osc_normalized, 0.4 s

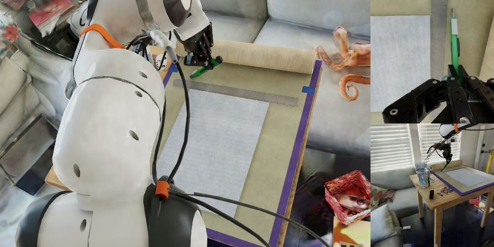R 714 -20 96, 3 -17 -99, 97 -23 6, 8. Camera 151 -179 724, 51 26 -82, 13 -97 -22

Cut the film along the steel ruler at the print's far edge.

[-0.014, -0.077, -0.003, 0.006, 0.016, 0.000, 0.99]
